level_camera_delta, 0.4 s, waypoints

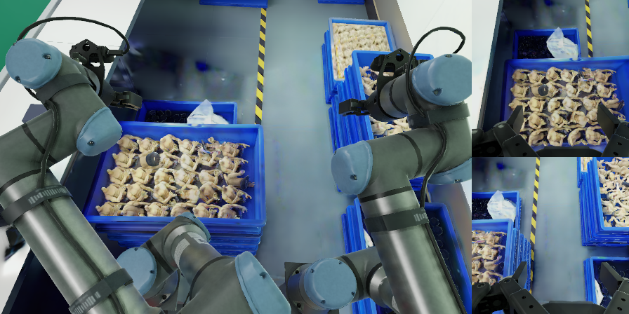R 324 573 455, 4 87 49, 100 -1 -7, 88. L -301 578 484, 3 88 47, 100 -1 -5, 88. Camera 1600, 0 87 50, 100 0 0

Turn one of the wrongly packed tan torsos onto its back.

R461517548493493500500
